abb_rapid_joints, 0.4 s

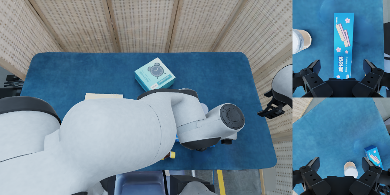R joints -15 -21 -13 -142 -5 122 50, 375 -451 278, 0 0 -100, -87 49 0, 85. L joints -17 17 -43 -128 18 142 -23, 272 -231 128, 1 -4 -100, -100 9 -1, 85. Camera 154 5 838, 37 0 -93, 5 -100 2
T_ROB_R: MoveAbsJ [-14.9,-21.0,-12.8,-142.3,-5.4,121.9,50.1], vmax, fine, tool0;
T_ROB_R: g_MoveTo 84.9;
T_ROB_L: MoveAbsJ [-17.4,17.4,-42.9,-128.2,18.1,142.1,-22.9], vmax, fine, tool0;
T_ROB_L: g_MoveTo 84.7;

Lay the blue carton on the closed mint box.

T_ROB_L: MoveAbsJ [-20.2,20.7,-41.4,-124.9,20.8,138.9,-24.3], vmax, fine, tool0;
